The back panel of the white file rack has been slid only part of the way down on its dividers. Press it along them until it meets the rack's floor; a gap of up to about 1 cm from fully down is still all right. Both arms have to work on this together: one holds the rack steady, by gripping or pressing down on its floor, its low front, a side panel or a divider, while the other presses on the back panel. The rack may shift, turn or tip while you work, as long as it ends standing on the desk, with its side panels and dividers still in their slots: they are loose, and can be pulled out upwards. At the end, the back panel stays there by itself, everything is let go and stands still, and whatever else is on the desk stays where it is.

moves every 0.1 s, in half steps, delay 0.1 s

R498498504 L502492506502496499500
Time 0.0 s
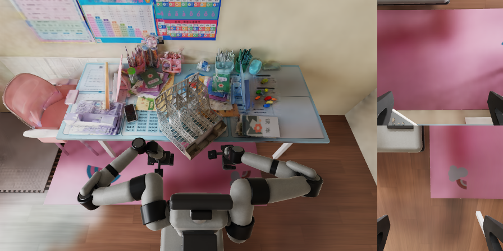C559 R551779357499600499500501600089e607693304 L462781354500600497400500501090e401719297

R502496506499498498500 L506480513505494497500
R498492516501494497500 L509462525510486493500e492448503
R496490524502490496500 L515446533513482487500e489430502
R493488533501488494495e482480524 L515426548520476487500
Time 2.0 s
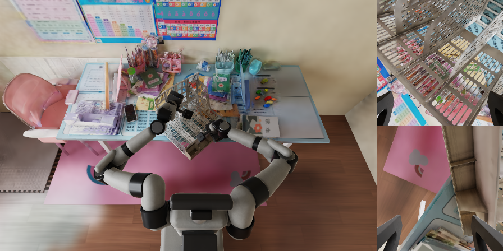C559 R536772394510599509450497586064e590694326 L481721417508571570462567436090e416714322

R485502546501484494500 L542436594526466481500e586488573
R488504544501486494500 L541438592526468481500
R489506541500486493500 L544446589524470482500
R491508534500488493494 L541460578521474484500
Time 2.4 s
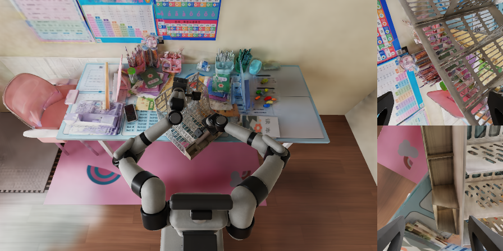C559 R533772404512599512440497580060e585696331 L486713436496560580487579440090e432714335

R490508533501488494494 L540466572522478486500
R493508526501490497500 L534472559518482488500
R497508521501494497500 L529478548514484488500
R500506514501496497500e484496508 L519476533512488492500
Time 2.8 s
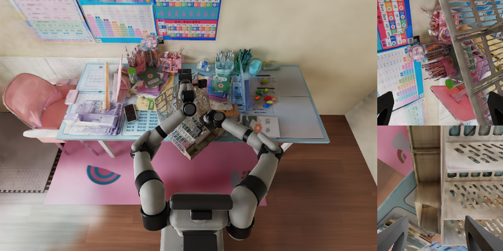C559 R530773409513598514433498574054e581698334 L491711449487552585503586448090e448715343

R501504509e487492506 L514476522508494495500
R503500505 L508480509506498498500
R502498503 L502482503
R506500501 L501484502
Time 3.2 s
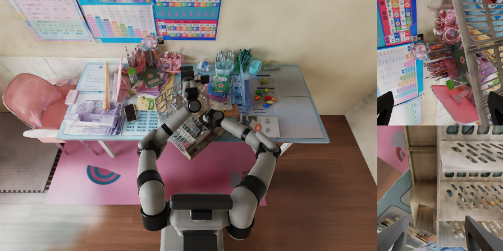C559 R530774411514598514432499573054e579698335 L493710453485549586507587451090e455714345

R506500501 L501484502
R506500501 L501484502
R506500501 L501490502
L501496502
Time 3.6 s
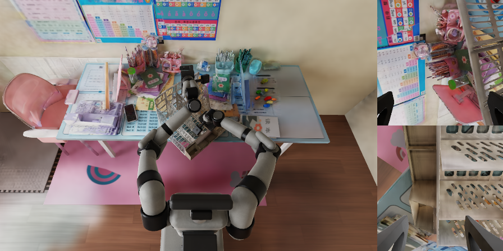C559 R530774411514598514432499573054e579698335 L494708453485548586507588452090e455714345

hold
hold
hold
R500514500 L499498506
R501526502 L497498509
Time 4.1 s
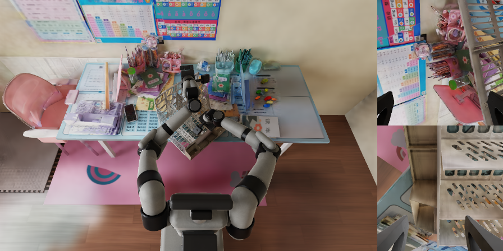C559 R531774411514598514432499574054e579698336 L494708453485548587507588453090e455714345

R501540502 L496500519
R504552502499500498500 L499502527
R504556502 L501504531
R501552502 L503506529
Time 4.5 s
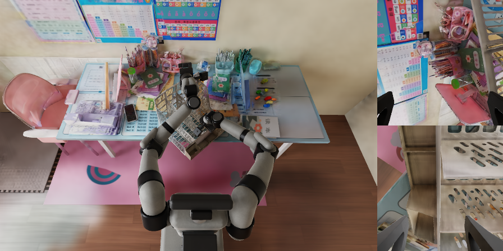C559 R532781412515598514433500574054e577701336 L491708458483547587507588454090e458713345

R498538501500498500487 L503506529499502498500
R500528500500498500487 L503506529
R498516501500498500480 L503510529
R497510499500500500488 L505512530
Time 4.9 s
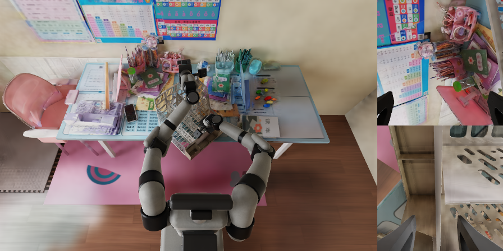C559 R532788412515598514433500574037e576705337 L490708464483547587508588454090e462711346

R497506499502500499476 L503518527
R497504499502498499484 L505520523
R497506499500498500483 L506522517
R498506501500500500493 L506522513
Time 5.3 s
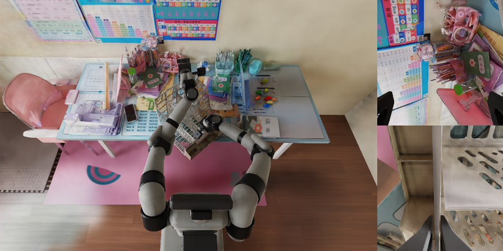C559 R532788412516598514433500574006e576705337 L489712469483547587508588454090e467710347

R500506500 L506518506
R500508500 L506514501
R499506498 L506510501
R499506498 L506506501
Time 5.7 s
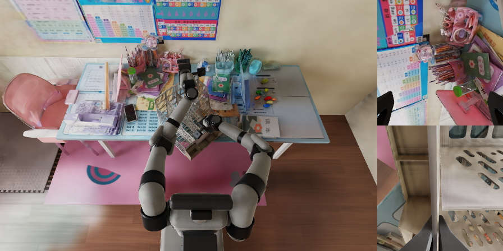C559 R532788413516598514433500574004e575706337 L490713470483546587508589454090e468709347

R499506498 L504506499
R499506498 L503506501
R499506498 L503506501
R499506498 L504504499
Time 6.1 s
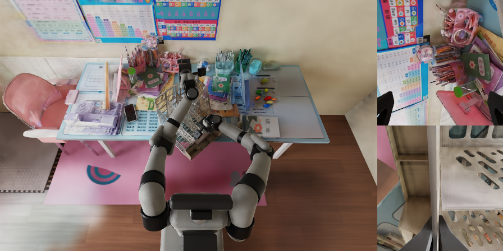C559 R532789413516598514433500574004e575706337 L490713470484546587507589454090e469709347

R499506498
R499506498 L500504500
R499506498
R499506498
R499506498
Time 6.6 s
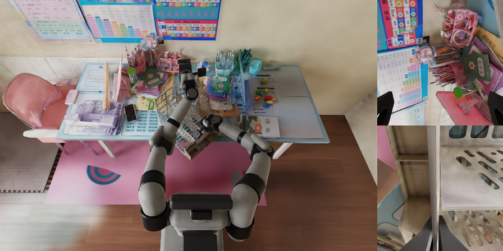C559 R532789413516598514433500574004e575706337 L490714470484547587507588454090e469710347

R499506498
R499506498 L500508500
R499506498 L500514500
R499506498 L500530500
R499506498 L500538500
R499506498 L500548500
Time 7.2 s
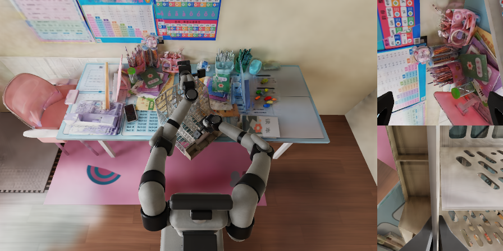C559 R532789413516598514433500574004e575706337 L490717471484546587508589454090e468711347

R499506498 L503558498
R501506497 L503566498
R501506497 L503568498
R499506498 L504568495
